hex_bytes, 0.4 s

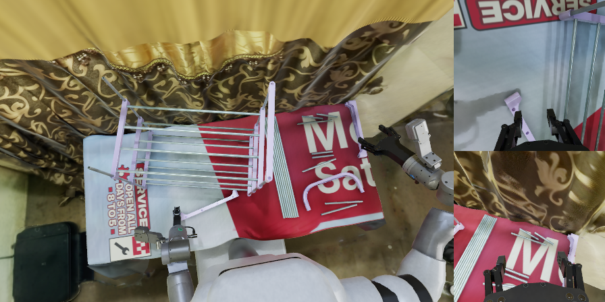R 451 835 241, -40 56 72, 87 -1 50, 72. L -180 1048 -6, -16 91 39, -4 -40 91, 36. Camera 1136, 0 98 22, 100 0 0

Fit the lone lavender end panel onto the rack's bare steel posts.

8008008008008008000006FC7898769417D05A1818
